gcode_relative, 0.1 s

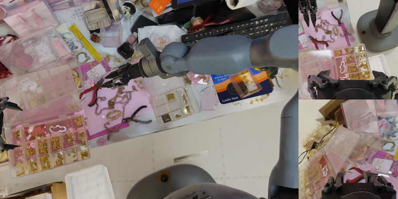R 545 91 110, 22 81 -54, 69 -52 -50, 46. L 436 355 286, -10 -27 -96, -94 33 1, 102. Camera 187 58 1074, 24 -9 -97, -37 -93 0

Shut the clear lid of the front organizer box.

T1 G91 G1 X16.0 Y10.4 Z5.8 A3.9 B1.0 C-2.5 S50.2
T2 G91 G1 X0.0 Y0.0 Z0.0 A0.0 B0.0 C0.0 S102.6
